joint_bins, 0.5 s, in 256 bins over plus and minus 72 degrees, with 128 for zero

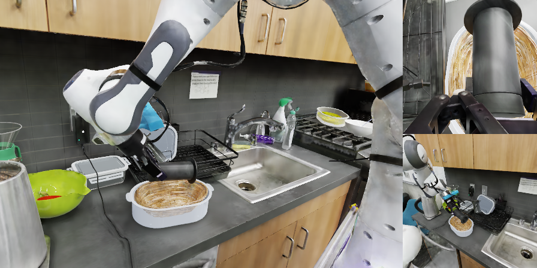R joints 26 35 -7 -103 -30 110 -25, 548 69 270, -18 -62 -77, -90 42 -13, 58. Camera 29 532 615, 60 -74 -30, -76 -65 8

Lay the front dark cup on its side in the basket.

127 133 129 129 127 132 130 51
